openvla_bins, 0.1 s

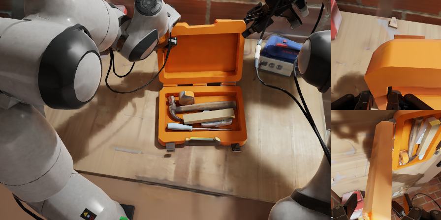R 273 -285 964, -71 51 48, -7 64 -77, 79. L -20 -229 1018, 7 10 99, 100 -3 -6, 23. Camera 915, -8 -52 -85

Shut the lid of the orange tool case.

126 129 129 128 128 128 228 128 128 128 128 128 128 0
